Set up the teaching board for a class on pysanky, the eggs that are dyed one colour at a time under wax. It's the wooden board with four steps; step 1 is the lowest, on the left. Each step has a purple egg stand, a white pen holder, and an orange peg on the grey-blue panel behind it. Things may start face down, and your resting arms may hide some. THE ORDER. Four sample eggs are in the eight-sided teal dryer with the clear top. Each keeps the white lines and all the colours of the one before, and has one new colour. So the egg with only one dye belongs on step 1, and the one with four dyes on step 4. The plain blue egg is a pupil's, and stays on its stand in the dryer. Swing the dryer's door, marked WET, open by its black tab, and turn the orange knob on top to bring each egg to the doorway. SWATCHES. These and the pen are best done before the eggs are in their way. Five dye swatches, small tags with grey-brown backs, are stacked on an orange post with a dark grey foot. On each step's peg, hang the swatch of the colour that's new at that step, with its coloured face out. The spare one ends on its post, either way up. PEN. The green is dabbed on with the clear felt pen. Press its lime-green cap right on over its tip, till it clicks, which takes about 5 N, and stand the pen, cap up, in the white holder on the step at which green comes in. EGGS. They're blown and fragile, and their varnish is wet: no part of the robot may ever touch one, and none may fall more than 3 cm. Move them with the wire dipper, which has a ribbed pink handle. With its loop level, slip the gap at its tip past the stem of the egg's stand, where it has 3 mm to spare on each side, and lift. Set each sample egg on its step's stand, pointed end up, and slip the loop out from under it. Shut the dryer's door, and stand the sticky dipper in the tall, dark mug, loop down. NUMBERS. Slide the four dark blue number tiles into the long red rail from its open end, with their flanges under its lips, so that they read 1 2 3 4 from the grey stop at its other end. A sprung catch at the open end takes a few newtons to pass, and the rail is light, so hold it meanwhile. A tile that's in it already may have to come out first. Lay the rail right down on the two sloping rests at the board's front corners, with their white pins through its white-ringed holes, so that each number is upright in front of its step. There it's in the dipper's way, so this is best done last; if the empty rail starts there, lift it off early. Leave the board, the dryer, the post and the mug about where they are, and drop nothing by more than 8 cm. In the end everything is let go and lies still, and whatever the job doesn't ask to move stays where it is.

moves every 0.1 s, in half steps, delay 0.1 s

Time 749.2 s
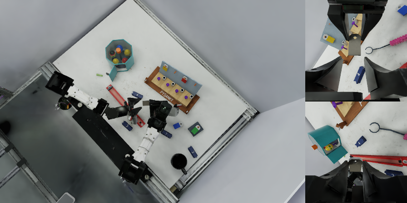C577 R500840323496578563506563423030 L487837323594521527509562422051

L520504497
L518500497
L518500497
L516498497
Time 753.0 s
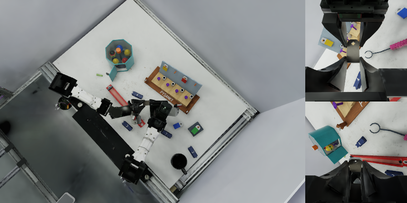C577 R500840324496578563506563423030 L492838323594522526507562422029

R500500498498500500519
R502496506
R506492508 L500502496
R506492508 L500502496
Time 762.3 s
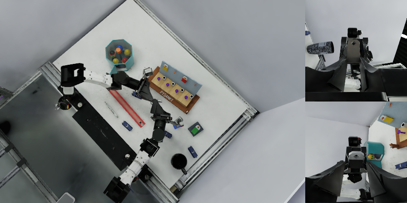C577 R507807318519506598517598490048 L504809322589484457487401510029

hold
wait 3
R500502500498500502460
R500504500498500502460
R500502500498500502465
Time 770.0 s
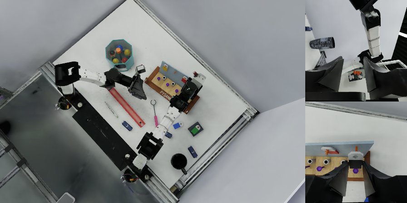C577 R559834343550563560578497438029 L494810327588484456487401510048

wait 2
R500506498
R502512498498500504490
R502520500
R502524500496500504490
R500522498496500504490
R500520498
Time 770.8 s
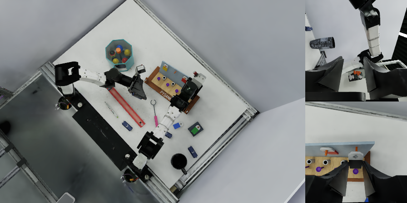C577 R560836344549564559578497438029 L494811327588484456487401510048

R500520496496500504490
R500518496
R500524498496500504490
R500526498496500506490
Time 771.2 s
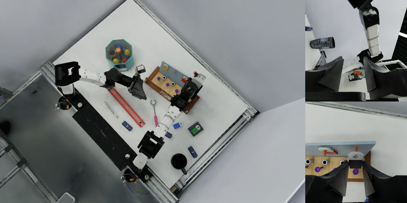C577 R560838344549564559578497438029 L494811327588484456487401510048

R500524498496500506490
R498522498496500506490
R496520494496500506490
R494520494496500506490
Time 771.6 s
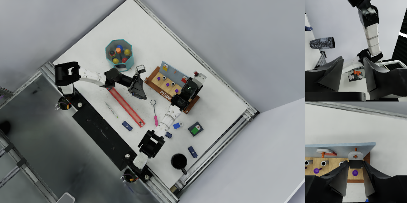C577 R561838344550564558578496437029 L494811327588484456487401510048

R494518494496500506490
R494518494496500506490
R494518494496500506490
R494518494498500506490
R494518494496500506490
R494518494496500506490
R496518494
R496516494
R496516494
R494516494
R492516494
R492516494
R492516496
R494516494
R494514496
R496512496500500502490 L494502504500498502500
R496512498 L488504507498496504500
R496512500504500498490 L469510514495492510500
R498514500506498494490 L457508520491490514500
R498512500512498491490 L440510533487484521500
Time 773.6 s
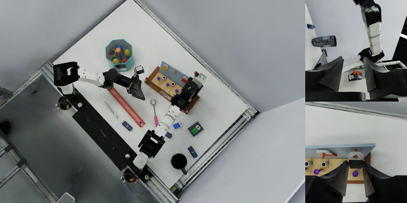C577 R561839345550563559578497437029 L491813326589487457491401511048

R498506496515500487490 L434512545483478525500
R496504494511500491490 L452514540483480523500
R498504496513500489490 L454522540481478527500
R500502496515500487490 L452532542476476533500
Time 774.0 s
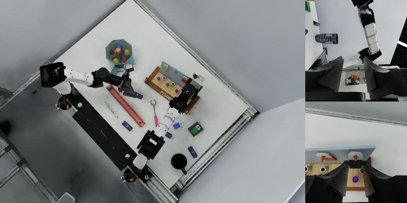C577 R562839346554555564577498437029 L479814331593493464498401514048

R500502496515500487490 L452540542476476535500
R500500496515500485490 L446536545476474537500
R502500498517500485490 L445538547474472539500
R500498498513500487490 L456544542476476537500
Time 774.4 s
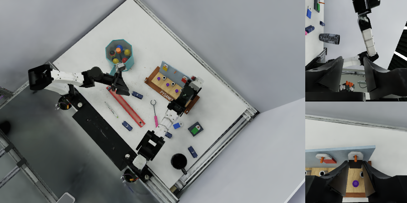C577 R563840347557545568577498437029 L470816335596502473508403521048

R502498498513500487490 L450552543474474543500
R502498498511500487490 L448560545472472547500
R500500496509500488490 L456560538474476543500
R500498496507500490490 L448562539474474545494
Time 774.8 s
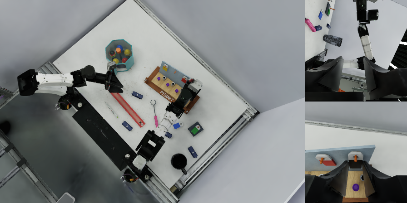C577 R563840347559537571577499436029 L461819340598513483518406530048

R500496496505500490490 L444570541469472550494
R500498494502500494490 L456564536474476543495
R500498494 L448562535472474545500
R500498494 L444566535469474548500
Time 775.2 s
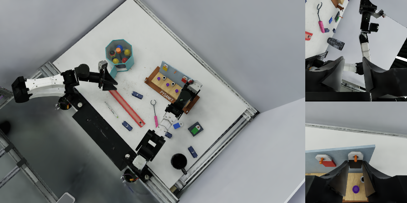C577 R563840348560534572577499436029 L452823345596526492527412540043

R498498494 L434570545467468554494
R498498494 L428560546465466554494
R500498494498500496516 L430548540467468550493
R500498494498500498516 L430548536465468552500
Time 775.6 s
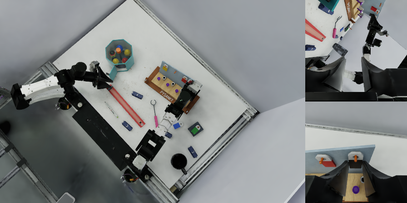C577 R563840348560533573577499436029 L442831352589546502537425554037

R500498496498500498515 L430552532465468552495
R506472506506500494500 L428552530463468552500
R515442519515500487500 L430548530465470552494
R517440521517502487500 L432548531465470552500
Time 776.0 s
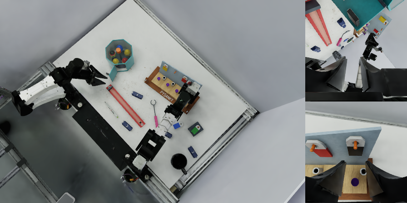C577 R561848344558542570578497437044 L432837358576564510541441570032

R517440519517502487500 L436548529467472552495
R515442519517502487500 L436548529469474550500
R511448513515502489500 L438546533471472551500
R504460504510500493500 L440542539471472549500
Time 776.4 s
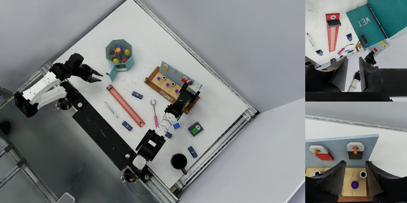C577 R562845346559538571578497437044 L423844364558581509540462584027

R495472490 L444540541471472549500
R487476479502500500500 L444538545471472549500
R484480461496502506500 L450536545474472547500
R479488447489502509500 L451532548476474545500
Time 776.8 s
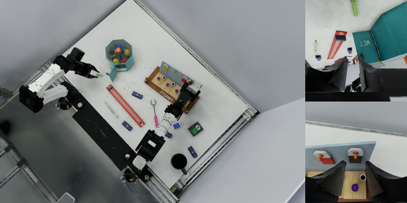C577 R562841346560534572578497437044 L416850370538592504533483593027

R480510429479504519500 L460526542480478539500
R482532415470504529500 L464520538484478535500
R489554401460506538500 L473512527487482527500
R493562398454506544500 L477510519489484521500
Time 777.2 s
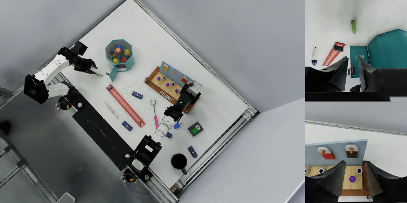C577 R561837340560539570577497436044 L412854377522597499527495596027

R495556400454504546500 L479506511489486515500
R493546402454504546500 L484502505491488514500
R489554397451502550500 L486500501491490512500
R485566395447502551500 L488498499493492510500
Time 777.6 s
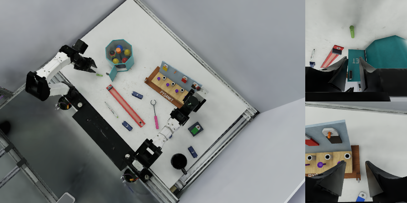C577 R565839327555559559574498433044 L411855379518598498524498597027

R481582393445502555500 L490500497491492510500
R478592391443502559500 L490500497492492508500
R474590387443502561500 L492500498494492508500
R472578386445502559500 L492500498496494506500
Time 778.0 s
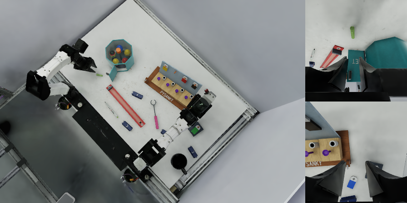C577 R568843316544578544572498431044 L410855379516599497523500597027

R470570384445504559500 L494500498
R466564384445504559500
R464564388447504557500
R459564394449504553500
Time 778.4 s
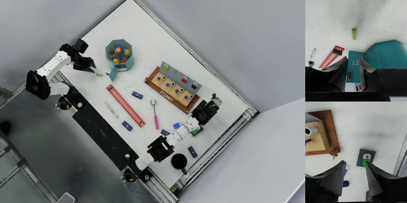C577 R572849304529592526571498429044 L409855379514599495520502598027

R455554410458502546500
R456546422464502540500
R461538432468502534500
R467534438472502529500
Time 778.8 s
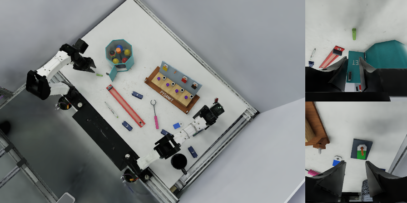C577 R571855296514598512570499429044 L409855379514599495520502598027

R471532444475502525500
R469532448477502523500
R470528454479502523500
R472530459481502521500
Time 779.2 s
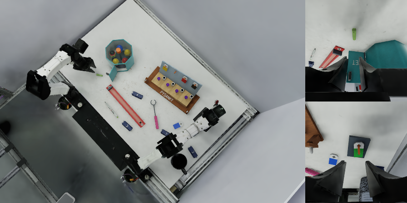C577 R571857292510599507570498428044 L409855379514599495520502598027

R474528461483502521500
R472530461483502519500
R472528465485502517500
R472524467485502517500
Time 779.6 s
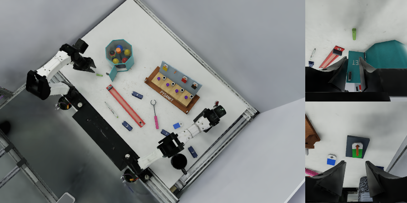C577 R571859291508600505570498428044 L409855379514599495520502598027

R470524468485502517500
R470524466485502517500
R470524468485502517500
R470524468485502517500
R470524466485502517500
R469522470487502517500
R473518475489500515500
R479510483491500510500
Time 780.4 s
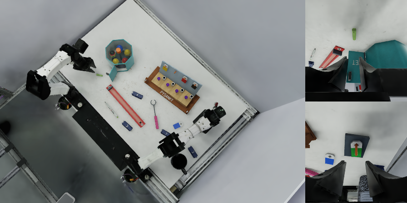C577 R569861289504600501569498428044 L409855379514599495520502598027

R488502491496500506500
R494498498
R500496502
R502496504
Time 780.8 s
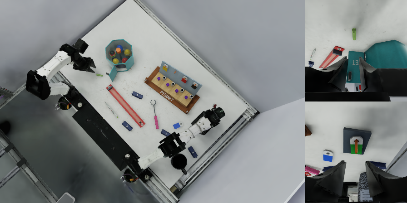C577 R567863287500600498569499428044 L409855379514599495520502598027

R504496504
R504496504
R504496504
R504496504
R504498504
R504498504
R504496504
R504498504
R504498504
R504498504
R504496504
R504498504
R504500502
R502504502
R502512502
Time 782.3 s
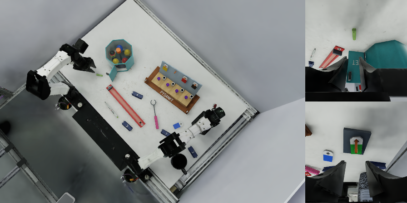C577 R567862287500600498569499428044 L409855379514599495520502598027

R502518500
R500530500
R498540498500498500500
R492540496
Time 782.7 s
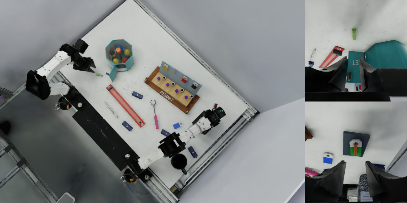C577 R569863288503600500569498428044 L409855379514599495520502598027

R492540494
R496532496
R498530496
R494526494
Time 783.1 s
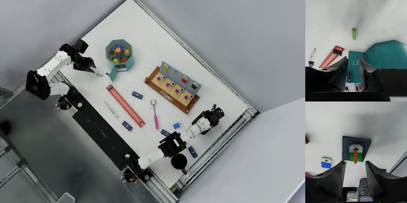C577 R569868288503600500569498428044 L409855379514599495520502598027

R494526494
R492530492
R490530491
R490530491
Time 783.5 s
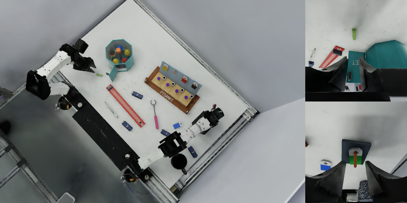C577 R569869288504600501570498428044 L409855379514599495520502598027

R490528491
R490524491
R489524489496500506500
R487524489496500506500
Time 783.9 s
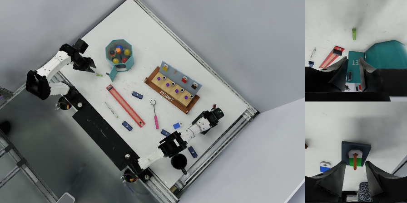C577 R570870288505600501570498428044 L409855379514599495520502598027

R487524487496500506500
R489518489496500506500
R494510494
R500504498
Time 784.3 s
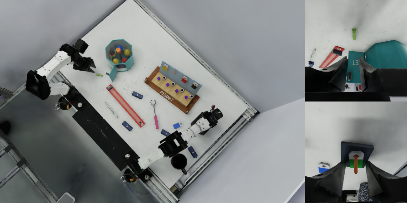C577 R568873287502600499570498428044 L409855379514599495520502598027

hold
hold
R500498498500500500460
R500498498500500500460
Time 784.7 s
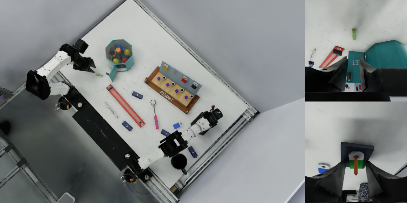C577 R568873287502600499570498428037 L409855379514599495520502598027

R500498498500500500471
R500498500500500500472
R500498500500500500472
R500498500500500500472
hold
R500496500
R500492500
R500488500
R500482500
R500474500
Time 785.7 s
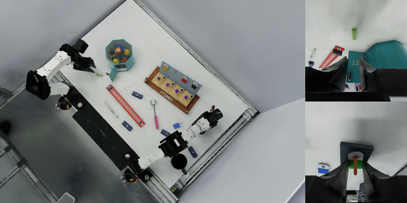C577 R568873287501600499570498428029 L409855379514599495520502598027

R500466500
R502458502
R502454502
R502452502
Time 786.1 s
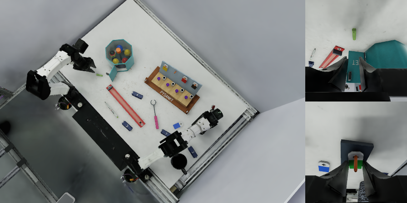C577 R568872287501600499570498428029 L409855379514599495520502598027

R500450502
R500448500
R500446502
R500446502
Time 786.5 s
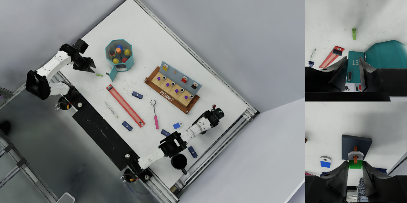C577 R568868287500600498570499428029 L409855379514599495520502598027

R500448502
R500450502
R500456502
R500462502
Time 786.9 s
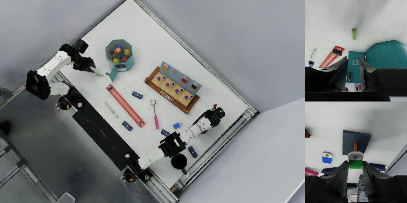C577 R568864287500600498570499428029 L409855379514599495520502598027

R500468502
R502470504
R504474504
R504474504504500494490
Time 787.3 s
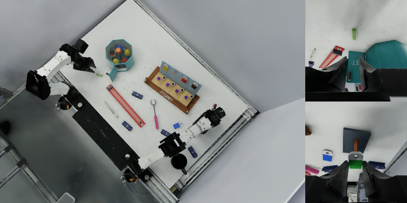C577 R568862286500600498570499428029 L409855379514599495520502598027

R504476504
R504476504
R504476504
R504476504
R504478504
R502480502
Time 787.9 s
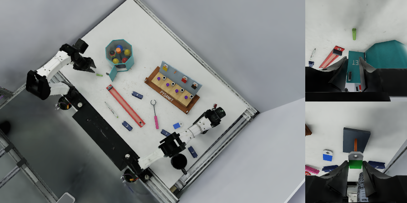C577 R568862287500600498570499428029 L409855379514599495520502598027

R502484502
R500492502
hold
R498506500
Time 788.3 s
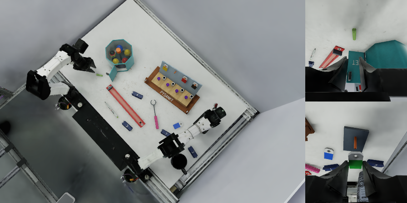C577 R568859287503600500570498428029 L409855379514599495520502598027

R498506500
R498506500
R498506500
R498506500
R498506500
R498506500
R498506500
R498506500
R500506500
R500506500
R500506500
R496502506
R491500514502500498490
R482494533506498494490
R471488549512498491490
R462472572519498483490
R459456590525498477490
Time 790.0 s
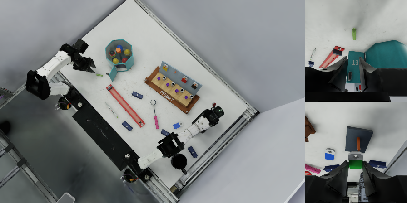C577 R565860289502600500570498429029 L409855379514599495520502598027

R469452591527498475490
R471456593529500475490
R469466593529502477490
R465468594529502479490
